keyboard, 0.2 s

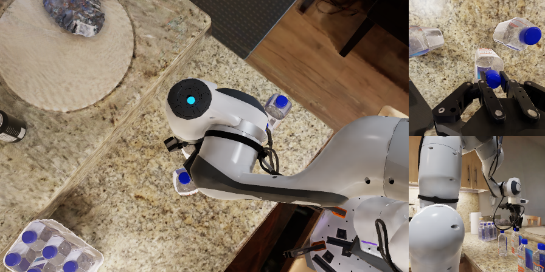R -31 953 187, 0 100 1, -86 1 -51, 29. Camera 1150, 0 98 20, 100 0 0

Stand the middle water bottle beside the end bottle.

> x29
